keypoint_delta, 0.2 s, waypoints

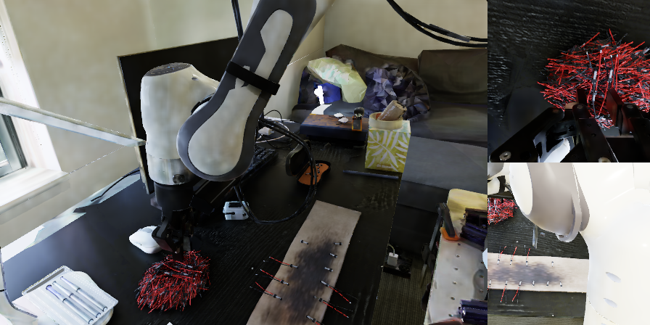R -138 431 514, -6 100 2, -38 -1 -93, 26. Camera 497, -2 44 90, 100 5 0

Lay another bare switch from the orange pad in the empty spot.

R505495499500500498503501506
